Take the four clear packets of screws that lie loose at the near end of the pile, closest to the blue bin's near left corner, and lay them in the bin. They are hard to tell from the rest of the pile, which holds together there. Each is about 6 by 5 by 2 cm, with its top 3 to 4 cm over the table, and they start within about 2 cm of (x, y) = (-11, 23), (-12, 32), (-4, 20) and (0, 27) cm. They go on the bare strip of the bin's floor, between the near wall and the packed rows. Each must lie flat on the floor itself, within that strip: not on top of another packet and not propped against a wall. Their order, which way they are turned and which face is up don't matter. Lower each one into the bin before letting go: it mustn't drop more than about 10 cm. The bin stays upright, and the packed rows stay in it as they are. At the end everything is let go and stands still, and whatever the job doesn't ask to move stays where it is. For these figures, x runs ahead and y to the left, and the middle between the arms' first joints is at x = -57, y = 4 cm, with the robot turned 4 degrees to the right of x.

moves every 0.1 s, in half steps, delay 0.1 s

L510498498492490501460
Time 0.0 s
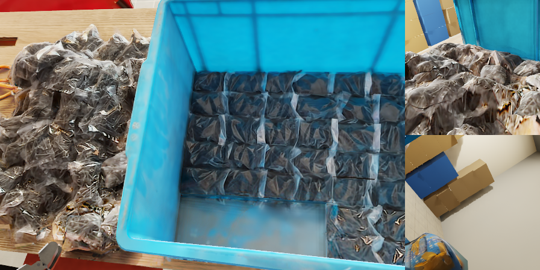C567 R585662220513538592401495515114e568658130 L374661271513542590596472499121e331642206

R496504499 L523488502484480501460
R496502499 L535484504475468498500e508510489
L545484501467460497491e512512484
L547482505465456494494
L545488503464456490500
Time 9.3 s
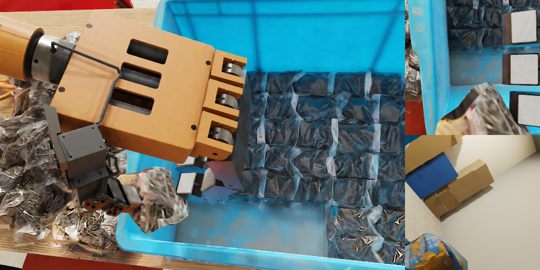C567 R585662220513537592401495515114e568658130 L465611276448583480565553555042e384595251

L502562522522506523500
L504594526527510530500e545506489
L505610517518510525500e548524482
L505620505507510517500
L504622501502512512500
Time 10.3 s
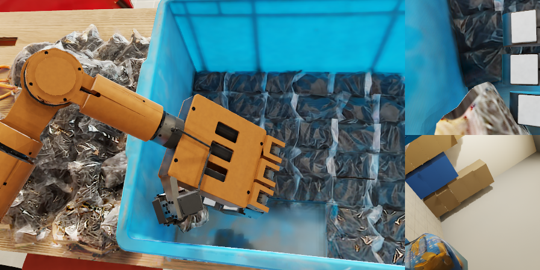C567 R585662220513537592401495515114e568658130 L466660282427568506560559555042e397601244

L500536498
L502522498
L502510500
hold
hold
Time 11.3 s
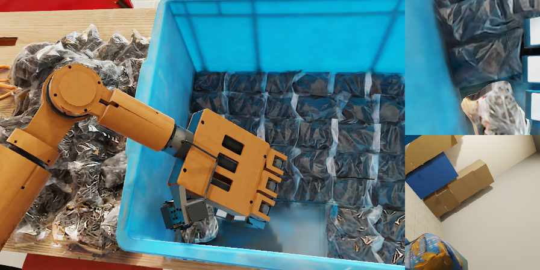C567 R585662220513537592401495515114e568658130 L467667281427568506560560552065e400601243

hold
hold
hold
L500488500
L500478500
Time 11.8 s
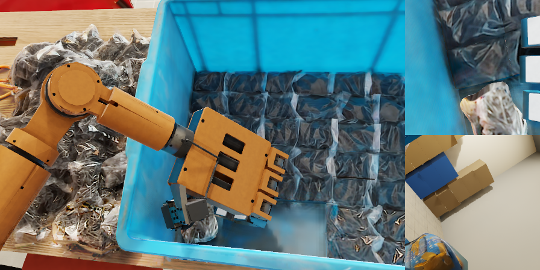C567 R585662220513537592401495515114e568658130 L467666281427568506561560553065e400601243

L500454502500496498500
L500432500500492498500
L498402502501490496500
L496380503503488495500
L496374503503488491500e491488509
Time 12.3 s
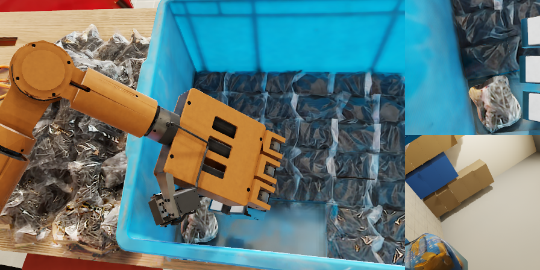C567 R585662220513537592401495515114e568658130 L467649281428569501558559556065e396601245

L496372503502490488500e497484509
L501392496496492472500
L507406491491496457500
L510428488488496451500
L510450486486496452500
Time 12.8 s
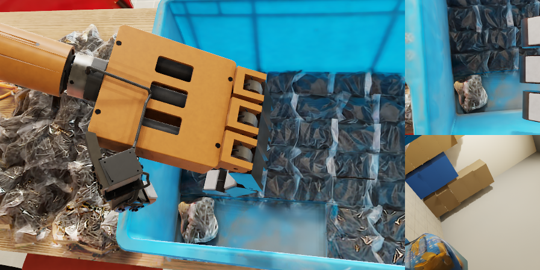C567 R585662220513537592401495515114e568658130 L468618280449586493567545559065e393601246

L507470491488496461500
L505484493492498473500e507540481
L503492495496498486500e510520488
hold
hold
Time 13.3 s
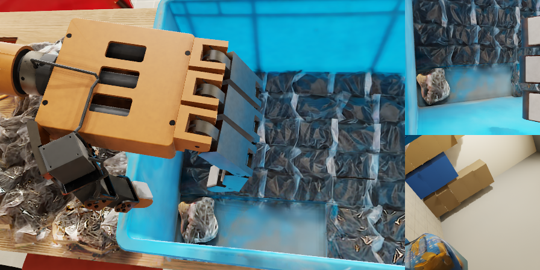C567 R585662220513537592401495515114e568658130 L469612278472595485575532559065e391612243

hold
hold
L472496501502492500508
L445494501504484499508
L409496501510474496500
L382498499512466496500
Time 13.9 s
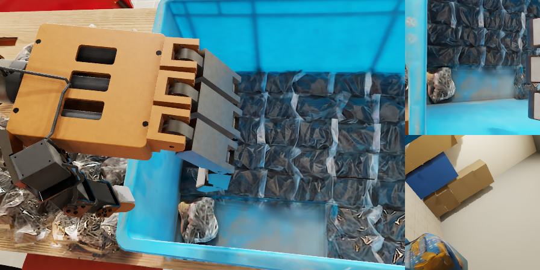C567 R585662220513537592401495515114e568658130 L461611278474595485570529565072e386618241

L374508498514464496500
L372516498514462496500
L380536495513464494500
L383554493517464491500
L413586486516470485500
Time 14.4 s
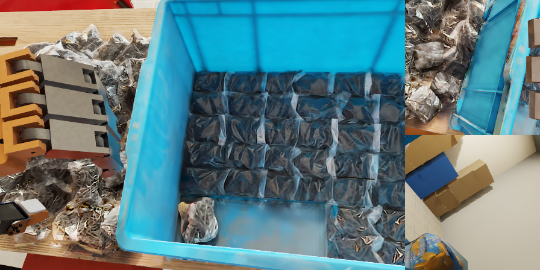C567 R585662220513537592401495515114e568658130 L429615277484598491545516588072e366638225

L439610484517478481500
L472626474513482482500e542578331
L496628472512484484500e565554338
L517626469510484488500
L529622469511484490500
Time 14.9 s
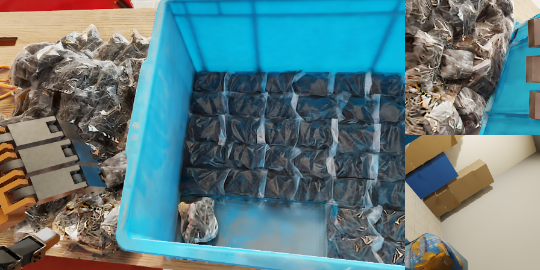C567 R585662220513537592401495515114e568658130 L418644273498600507528494596072e369657188

L530594473505488493500
L527568477501492496500
L515532490
L503508493
hold
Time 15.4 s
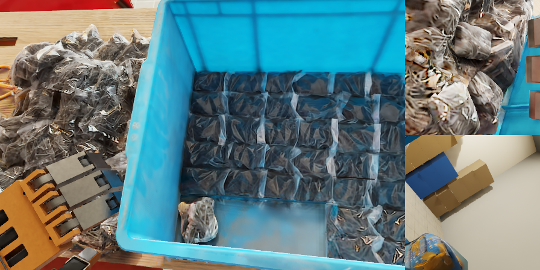C567 R585662220513537592401495515114e568658130 L424662268501599512520488597072e381657166

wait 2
L498514511500500502491
L497530519503500506491
L495546519506500509500
L497558519506500509500
L500554510505500507500
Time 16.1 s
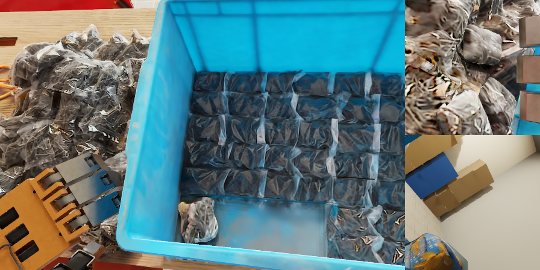C567 R585662220513537592401495515114e568658130 L423670272497599514520487597062e381657167

L500542502505502507500
L500534498
L500528498
L500522500
L500518498
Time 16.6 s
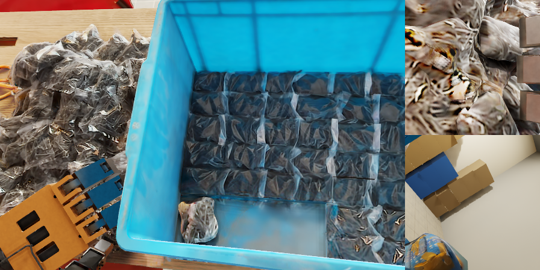C567 R585662220513537592401495515114e568658130 L423680273493598518522484596062e381657167

L500514498
L500510498
L500508498
L500506500
L500504500
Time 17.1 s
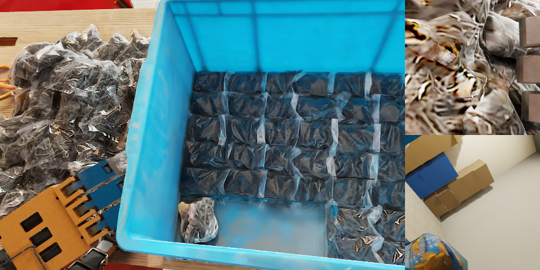C567 R585662220513537592401495515114e568658130 L423682273493598518522484596062e381657167

hold
hold
hold
L500502500500498500479
L500502502500498500479
L503502504
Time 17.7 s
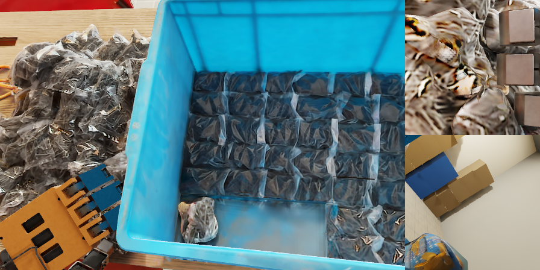C567 R585662220513537592401495515114e568658130 L423682273493598518522484596040e381657167

L503500504
hold
hold
L498492502
L498482502500502500500
